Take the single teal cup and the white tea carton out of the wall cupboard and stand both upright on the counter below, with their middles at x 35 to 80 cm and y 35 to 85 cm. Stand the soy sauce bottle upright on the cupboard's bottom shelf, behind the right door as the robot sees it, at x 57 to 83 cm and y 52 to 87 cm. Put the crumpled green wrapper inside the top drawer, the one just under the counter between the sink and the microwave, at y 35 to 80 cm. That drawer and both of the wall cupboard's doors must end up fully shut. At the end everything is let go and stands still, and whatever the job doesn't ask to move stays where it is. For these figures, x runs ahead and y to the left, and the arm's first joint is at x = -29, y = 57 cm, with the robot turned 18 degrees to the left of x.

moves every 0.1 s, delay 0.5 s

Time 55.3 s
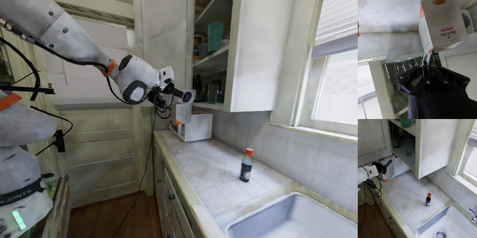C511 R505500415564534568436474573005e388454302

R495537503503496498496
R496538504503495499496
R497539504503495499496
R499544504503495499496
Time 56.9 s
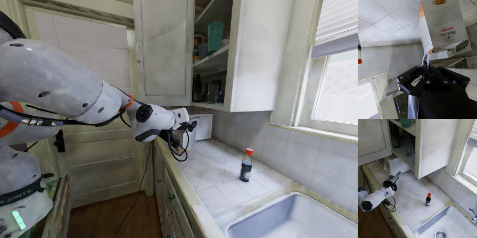C511 R517542409555533577427474564005e416487287

R532510518501494499496
R534510519501494499496
R536509520501494499496
R541507522501493499496
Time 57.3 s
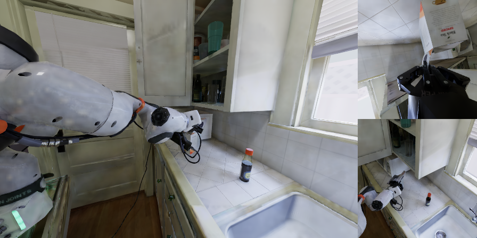C511 R528545410551533579425473560005e421497287

R532505520501494499496
R531507520501495499496
R528510520500495500496
R526511520500495500496
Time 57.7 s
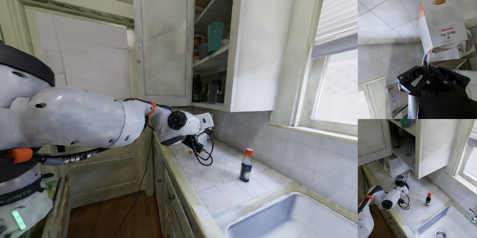C511 R539548411548533581422473557005e426506290

R519508519500496500496
R512511519500496499496
R505513518500497499496
R501514517499497500496
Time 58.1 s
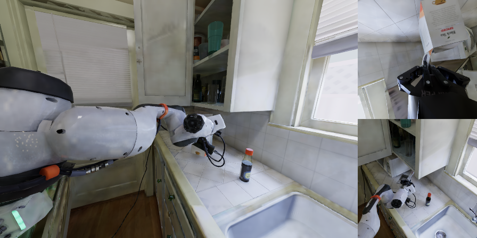C511 R550549413544532584420473553005e431515295

R498512517e505503512
R496510516499497500496
R495509516
R494510516
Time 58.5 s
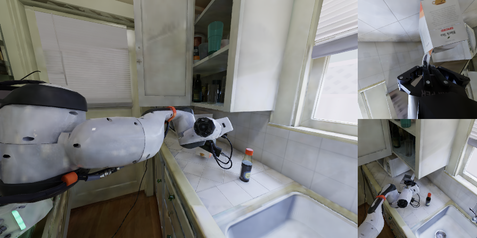C511 R557552414543532585418473551005e433520299

R494509516
R493509516
R493510516e503493510
R493508516498498501496e503492509
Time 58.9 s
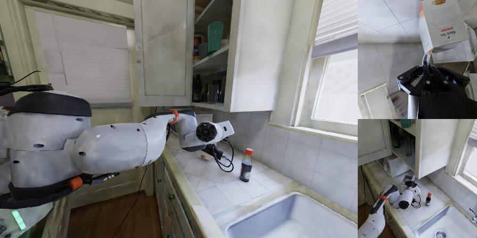C511 R558555414542531585418473551005e434523301

R493506516498498500496
R494504515497498500529
R494503515497498500529
R494503514497499501526
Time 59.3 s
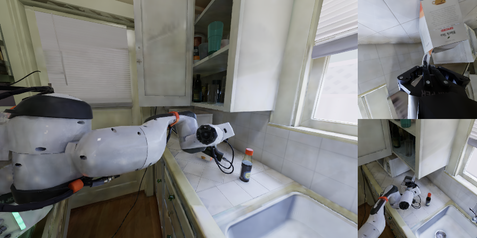C511 R558557414542531585418473550005e434524301

R494504515497498501517
R494504513497499501508
R496504508497499500500
R499504501497500501500
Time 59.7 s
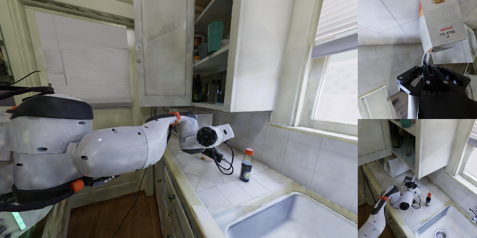C511 R558558414542530586418472550011e434525301

R501503497
R501502496
R500501498
hold
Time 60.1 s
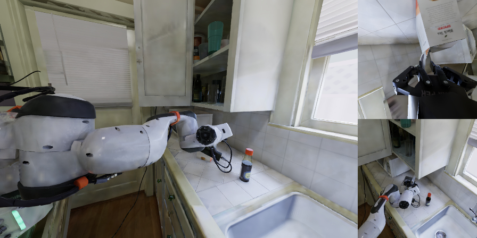C511 R557558418540530586417473548033e435524303

hold
R498501501
R498501501
hold
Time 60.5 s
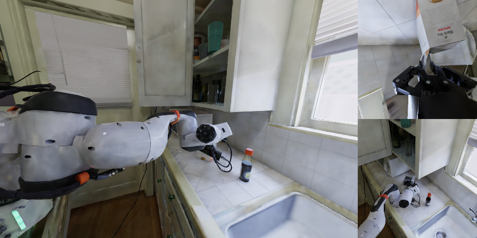C511 R557559418540532586417474549033e435523303

hold
hold
hold
hold
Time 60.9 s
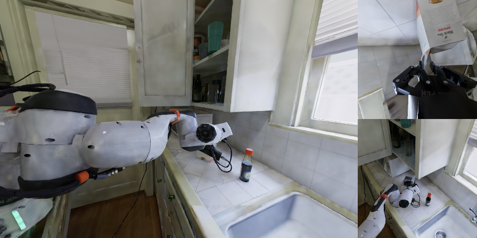C511 R557559418540533585417473549033e435522303

hold
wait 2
R490500503498500495500
R479501507496500491500
R468502511493500487500
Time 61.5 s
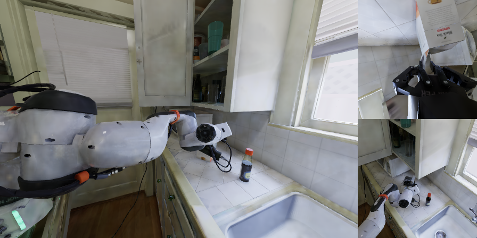C511 R556559418540533585417473549033e435522303

R461503511490499485500
R460502503490498486500
R461500495490498488500
R464501481492497492500
R467501470493497495500
R469500460494498497509
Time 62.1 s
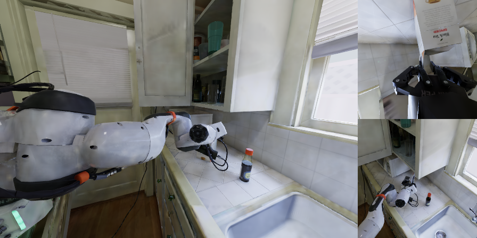C511 R552559421544531584417480551033e435522302

R472498454495498498509
R473496454496499498506
R486497455494502499510
R498498458492505499511
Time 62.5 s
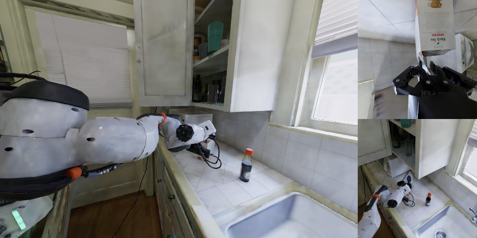C511 R544559421548531582415491552033e432518298

R509499459490508500508
R510499471491507500500
R515500472491508502511
R519500470491509503511
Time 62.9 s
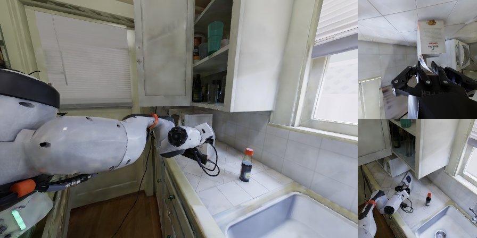C511 R538561407548533581416491554043e426514287

R524503465490511504507
R522501473491510503500
R526500473491510504511
R528499472491511504511
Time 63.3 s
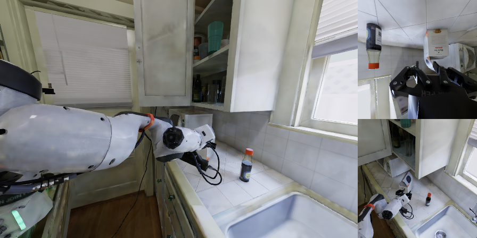C511 R540562395554538575420494560054e423508283

R531500468490513505508
R526498474492510504500
R525497476492510504514
R523497479493509504514
